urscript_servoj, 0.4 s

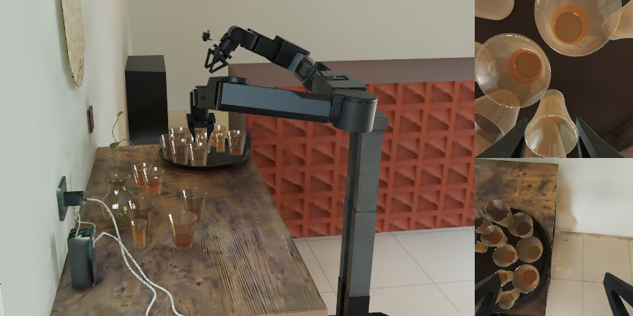R joints -126 85 99 -107 -94 -15 76, 401 -441 309, 64 9 -77, 14 -99 0, 98. L joints 96 12 -106 60 100 -17 -67, 449 -196 92, 1 -19 -98, -100 -6 0, 45. Camera 506 1788 737, -9 -94 -34, -100 10 0
servoj([-2.1990, 1.4849, 1.7286, -1.8732, -1.6435, -0.2697, 1.3228]) # right
rq_move(5) # right
servoj([1.6723, 0.2017, -1.8478, 1.0480, 1.7421, -0.3012, -1.1693]) # left
rq_move(141) # left

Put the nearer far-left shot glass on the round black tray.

rq_move(1) # right
servoj([1.6239, 0.2011, -1.8336, 1.0467, 1.6966, -0.2920, -1.1687]) # left
rq_move(168) # left
